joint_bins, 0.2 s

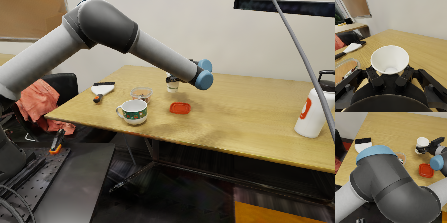R joints -240 -29 61 -111 -31 -96, 684 -506 103, 69 51 -51, 54 -84 -11, 77. Camera -357 -517 518, 85 4 -52, 4 -100 0

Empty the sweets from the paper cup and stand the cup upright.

128 129 127 122 128 130 231
